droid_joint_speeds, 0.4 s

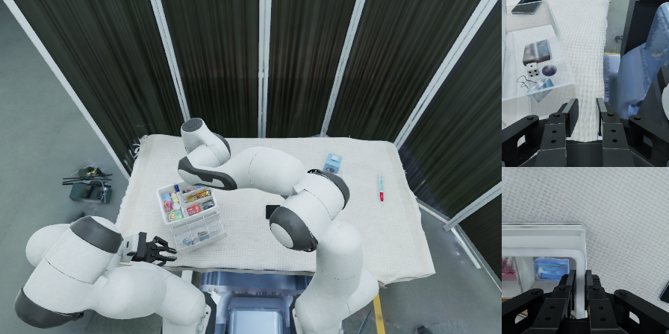R joints 28 19 17 -103 -7 121 -20, 455 189 242, 0 -1 -100, 39 -92 0, 8. L joints -24 -11 84 -165 -24 118 115, 184 321 103, 9 -80 -59, -99 -11 -1, 20. Camera -161 -24 1243, 56 3 -83, 3 -100 -2

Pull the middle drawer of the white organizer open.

[0.00, 0.00, 0.00, 0.00, 0.00, 0.00, 0.00, 1.00, 0.20, -0.03, -0.20, -0.05, 0.20, -0.03, 0.02, 0.76]
